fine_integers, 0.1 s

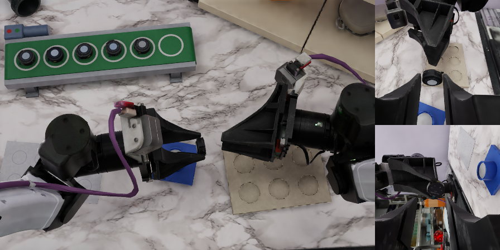R 273 -53 138, 18 98 -8, 2 -8 -100, 44. L 257 3 141, 20 -98 -1, -98 -20 1, 28. Camera 23 18 853, 35 0 -94, 3 -100 1
27251,-5276,13816,-16456,1187,-1647,4362,25710,320,14090,13696,-11029,13470,2799

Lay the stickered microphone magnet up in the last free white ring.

26547,-8011,13182,-18609,-108,-1847,4436,28300,1410,13697,15915,-9900,12973,0
